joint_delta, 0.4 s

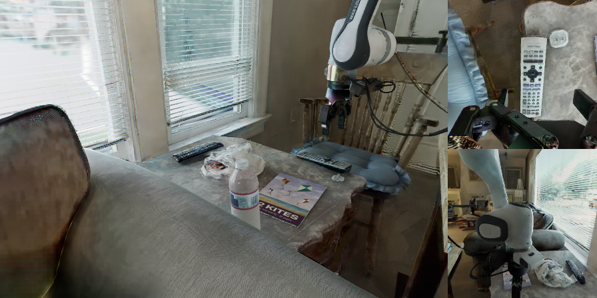R joints -14 29 -6 -141 7 170 -9, 424 -158 127, -2 0 -100, 28 96 -1, 88. Camera 222 796 459, 51 -76 -40, -83 -56 0

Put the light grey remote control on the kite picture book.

R470570526544508532488500
